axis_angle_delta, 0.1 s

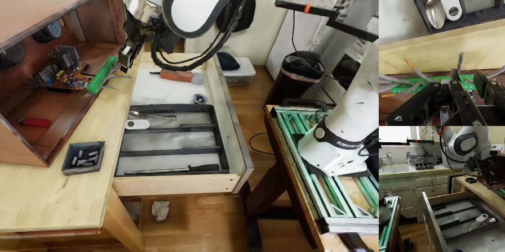R 677 -128 107, 44 -8 -89, 19 98 1, 26. Camera 494 381 414, -3 -67 -74, -100 -2 6

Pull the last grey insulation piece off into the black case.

position: -0.3 -0.1 -2.7; rotation: -0.37 -0.86 0.35 1.1; gripper: 2.7
